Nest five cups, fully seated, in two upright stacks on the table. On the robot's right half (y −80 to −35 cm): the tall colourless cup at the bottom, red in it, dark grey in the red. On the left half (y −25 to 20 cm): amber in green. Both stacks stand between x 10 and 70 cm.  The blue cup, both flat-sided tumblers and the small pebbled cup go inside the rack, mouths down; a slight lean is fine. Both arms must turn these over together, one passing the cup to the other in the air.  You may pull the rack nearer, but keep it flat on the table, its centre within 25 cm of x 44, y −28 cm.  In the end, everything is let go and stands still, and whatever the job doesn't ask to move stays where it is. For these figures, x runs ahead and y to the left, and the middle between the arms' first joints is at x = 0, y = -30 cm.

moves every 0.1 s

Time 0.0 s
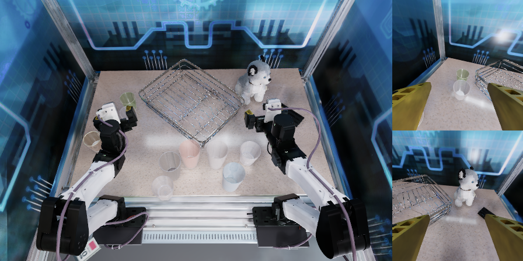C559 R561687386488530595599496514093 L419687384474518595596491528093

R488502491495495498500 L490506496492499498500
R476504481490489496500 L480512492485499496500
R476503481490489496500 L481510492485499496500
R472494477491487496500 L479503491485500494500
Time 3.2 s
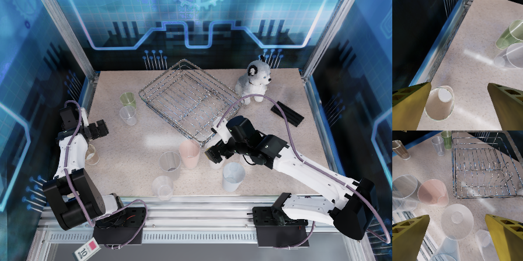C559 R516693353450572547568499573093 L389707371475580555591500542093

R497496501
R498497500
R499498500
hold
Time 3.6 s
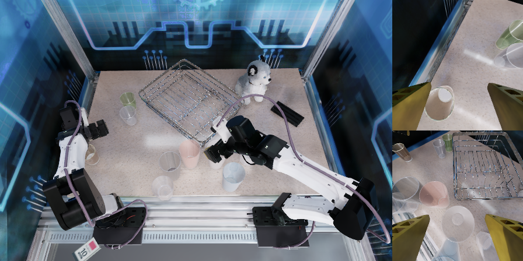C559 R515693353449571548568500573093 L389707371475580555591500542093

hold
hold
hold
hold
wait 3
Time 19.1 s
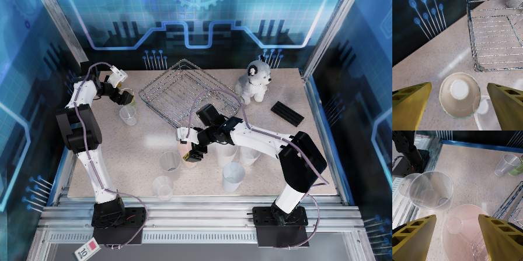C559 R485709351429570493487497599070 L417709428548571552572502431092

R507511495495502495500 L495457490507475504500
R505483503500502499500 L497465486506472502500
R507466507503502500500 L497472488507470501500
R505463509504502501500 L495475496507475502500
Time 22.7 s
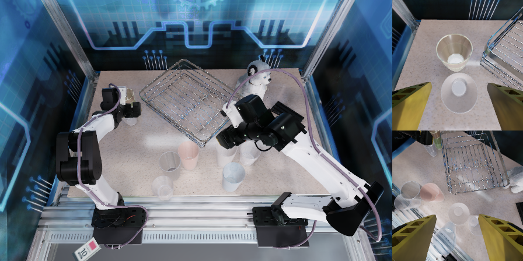C559 R525676354460580545576501565070 L419714407497570571600500504092

R495473512514501510500
R495475511513501509500
R494474511513500509500
R493473511513500510500
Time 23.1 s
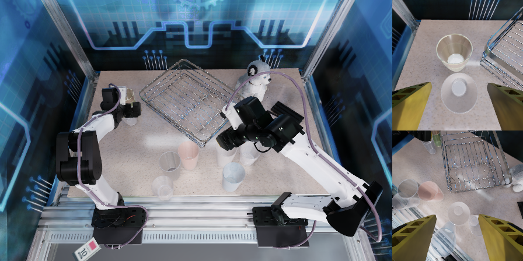C559 R525678354461581544576501565070 L419713407497570571600500504092

R493473511513500510500
R493470511514500510500
R493467511514500510500
R493465511514500510500
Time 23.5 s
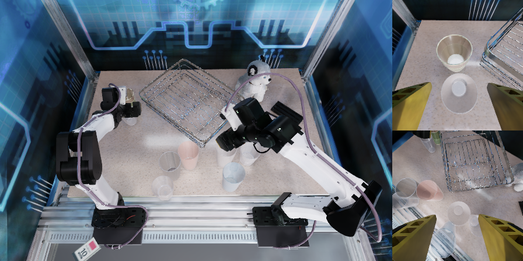C559 R525680354461581543576501565070 L419713408497570571600500504092

R493466511514500510500
R493466511514500510500
R493465511514500510500
R494468511513500509500
R494475510510500507500
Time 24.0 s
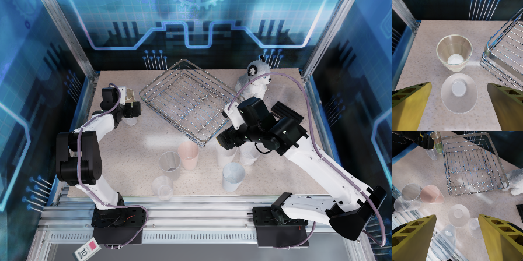C559 R525675354457576548576501565070 L419713408497570571600500504092

R494483509507500505500
R495488508505500503500
R497491505504500502500
R499494503
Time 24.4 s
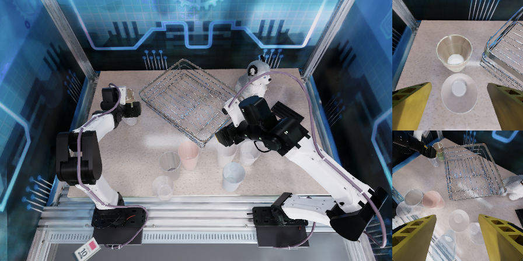C559 R523672356454572552575501566070 L419713408497570571600500504092

R500497502
hold
hold
hold
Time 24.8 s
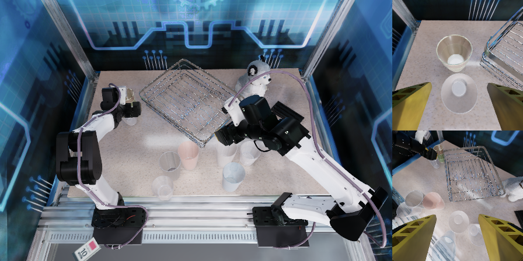C559 R523671357453571553575501566070 L419713408497570571600500504092

R501502500
R501502500
R491507498499492499500
R480513496499484499500
R470519494499476500500
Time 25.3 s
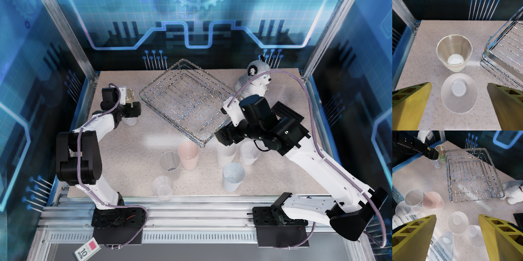C559 R521671357451570552571498570070 L419713408497570571600500504092

R463525493498472500500
R460531490497469499500
R460533489496468499500
R460532487496468500523
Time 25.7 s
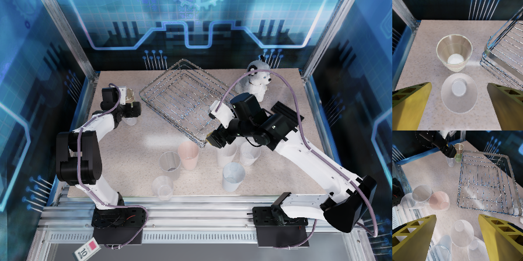C559 R511676356441571538551497586075 L419713408497570571600500504092

R460532485496467500523
R460531483496467500513
R461531483496467500500
R460528481496466501500
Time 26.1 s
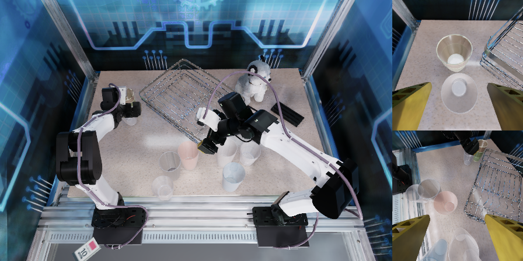C559 R502685355435574520527497596092 L419713408497570571600500504092

R459522480496465503500
R459518480496465504500
R461518480496466504500
R472515480495474503500
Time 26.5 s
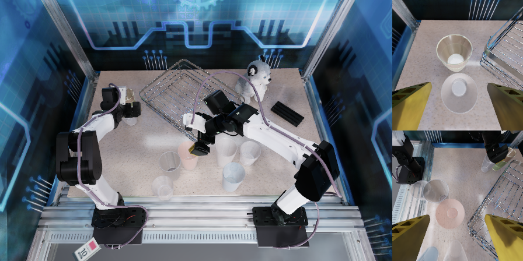C559 R491690354432573502498496600092 L419713408497570571600500504092

R477515479495477503500
R481513479495479503500
R481513480494481503500
R488517481493486501500
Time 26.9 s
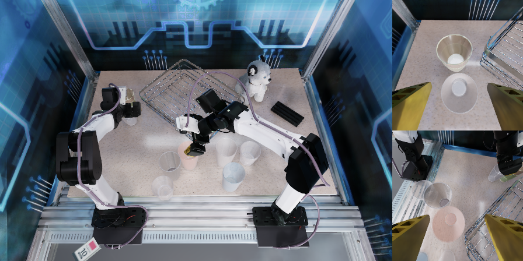C559 R485692353430571493483492598092 L419713408497570571600500504092

R496519481492491500500
R500519483491494499500
R501521484491496498500
R502524483490497498500
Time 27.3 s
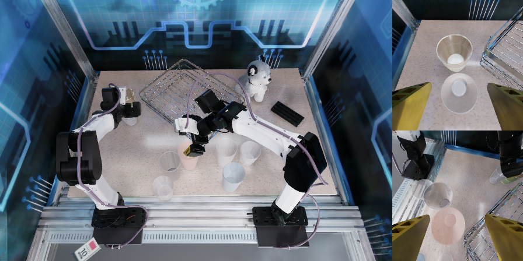C559 R485693353430571492480491598092 L419713408497570571600500504092

R503526483490497497500
R504525484490497497500
R503521485491497498500
R502519485491497498500
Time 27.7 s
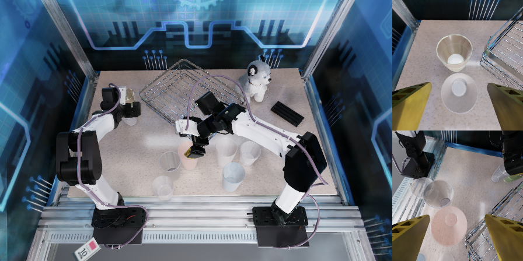C559 R485695352431572492480492598092 L419713408497570571600500504092

R502519485491497498500
R502517485491497498500
R502517485491497498500
R502518485491497498500
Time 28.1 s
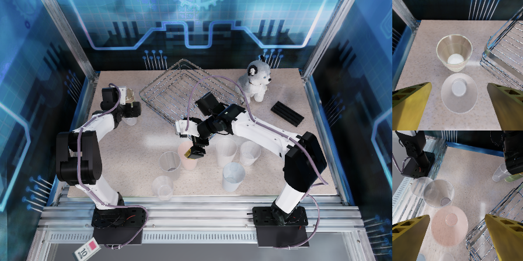C559 R485696352431572491480494598092 L419713408497570571600500504092

R502515487491498498500
R501511490493498498500
R500506493495499499500
R501503494497499499500
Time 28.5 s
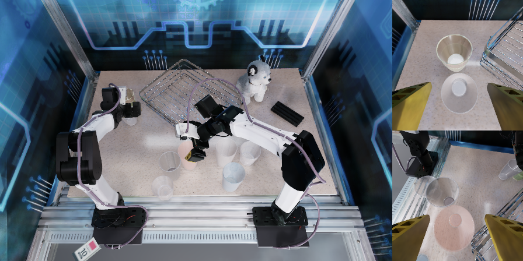C559 R485699350432571486478498598092 L419713408497570571600500504092

R501502495
R501502497
R502502497
R502502498
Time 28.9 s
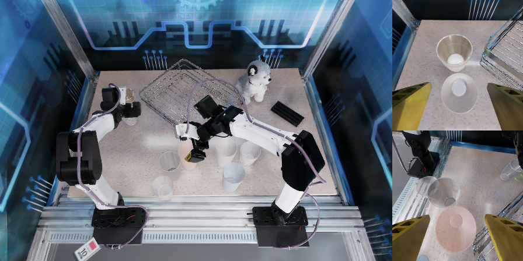C559 R485699349432571485478499597092 L419713408497570571600500504092

R502502499
hold
hold
hold
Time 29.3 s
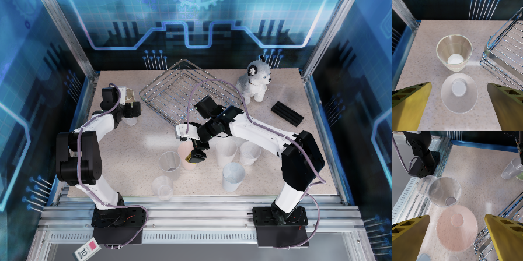C559 R486700349432572484478500597092 L419713408497570571600500504092

hold
R498504502501501501500
R496507504502501502500
R497515504
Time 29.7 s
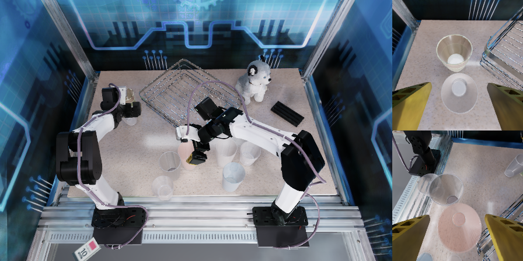C559 R487702348433573483478502597092 L419713408497570571600500504092

R495519505503500503500
R495518506503500503500
R495516506503501502500
R495509507503500503500
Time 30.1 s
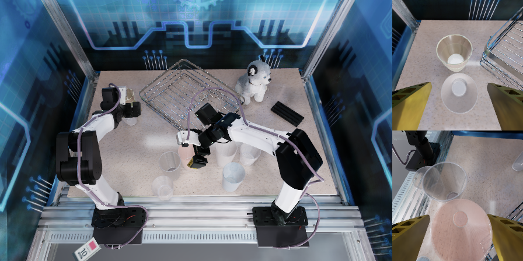C559 R487709347434573482478504597093 L419713408497570571600500504092

R495504507504500503500
R494501507504500503500
R495499507504500503500
R495498507504500503500
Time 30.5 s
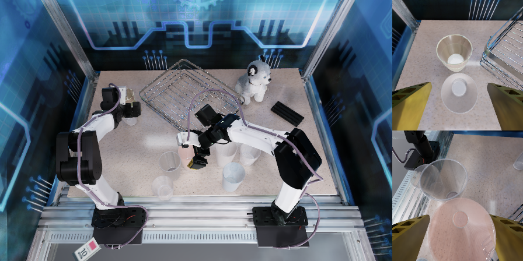C559 R487711347434573482478504597093 L419713408497570571600500504092

R495497507504500503500
R495497507504500503500
R495497507504500503500
R496497506503500503500
R497498504503500502500
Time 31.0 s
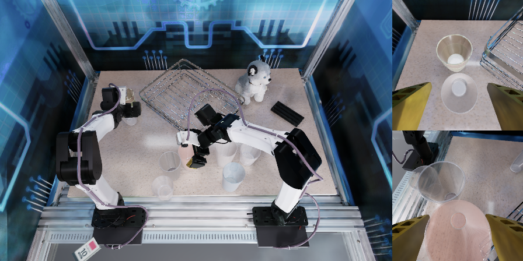C559 R486710348433572483478502597093 L419713408497570571600500504092

R498499503502500501477
R500500502501500500477
R500500501500500500487
R500500501500500500490
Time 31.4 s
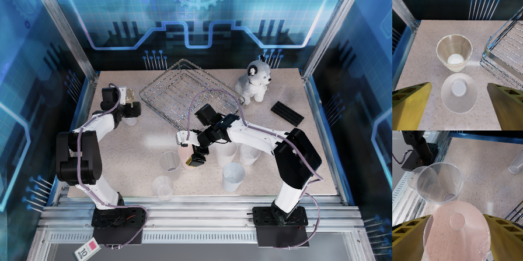C559 R486710348432572484478501597081 L419713408497570571600500504092

R500500501500500500490
R500500501500500500490
R504484503502501499490
R508469506503501499490
R512452510504509499490
R515437515505517499490
R521437505504522499490
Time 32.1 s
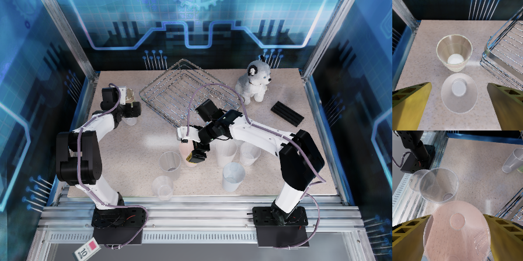C559 R487703351433574490484499599081 L419713408497570571600500504092

R524441494502524499490
R527449485500524499490
R529459480499525498490
R531467476497525496490
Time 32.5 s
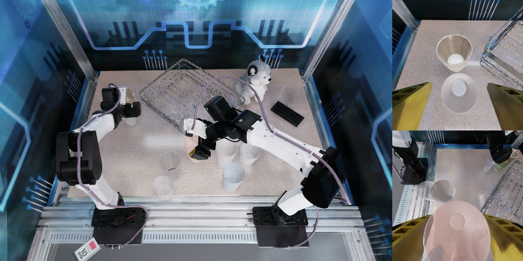C559 R493688347432573505504496600081 L419713408497570571600500504092

R533470476496525496490
R532461483498525498490
R531454489500526501490
R530450501501526502490
